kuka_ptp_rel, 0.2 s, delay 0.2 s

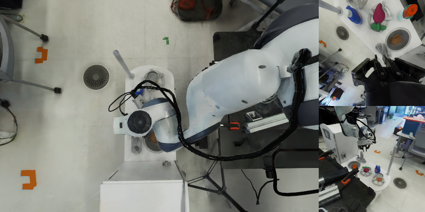R joints 8 68 5 -82 -15 161 -28, 702 161 200, 18 3 -98, -76 64 -12, 25. Camera 581 166 1035, 0 -13 -99, -100 -3 0

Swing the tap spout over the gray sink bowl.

PTP_REL {A1 0.84, A2 1.70, A3 -0.60, A4 0.56, A5 -0.18, A6 1.31, A7 0.95}
GRIP(23.9)
